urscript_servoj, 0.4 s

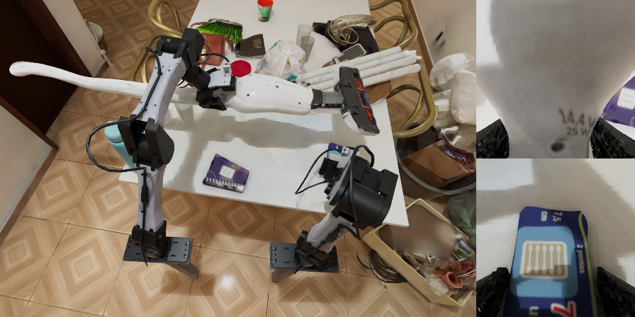R joints -30 97 22 39 -14 -8, 334 -381 16, 79 -20 -58, -25 -97 -1, 86. L joints -12 128 141 -86 33 79, 438 43 228, 11 -58 -81, -98 5 -17, 68. Camera -138 -39 838, 50 3 -86, 5 -100 -1
servoj([-0.5181, 1.6899, 0.3788, 0.6794, -0.2363, -0.1451]) # right
rq_move(22) # right
servoj([-0.2160, 2.2342, 2.4532, -1.5073, 0.5805, 1.3747]) # left
rq_move(69) # left

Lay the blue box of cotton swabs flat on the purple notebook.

servoj([-0.5130, 1.6986, 0.3835, 0.6903, -0.2290, -0.1443]) # right
rq_move(45) # right
servoj([-0.2155, 2.2315, 2.4536, -1.5153, 0.6457, 1.3748]) # left
rq_move(181) # left
